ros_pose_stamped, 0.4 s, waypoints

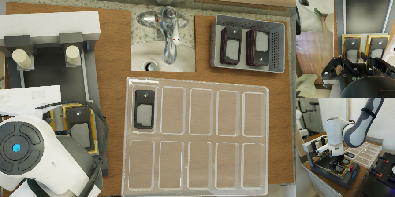R 387 309 95, -2 1 -100, 16 -99 -1, 70. Camera 435 236 868, 8 -23 -97, 6 -97 23
pose: {position: {x: 0.3874, y: 0.3094, z: 0.0954}, orientation: {x: -0.997, y: -0.079, z: 0.008, w: 0.005}}
gripper: {position: 0.0696}

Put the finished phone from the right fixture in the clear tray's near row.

pose: {position: {x: 0.4047, y: 0.2546, z: 0.1349}, orientation: {x: -0.996, y: -0.091, z: 0.001, w: 0.001}}
gripper: {position: 0.0689}
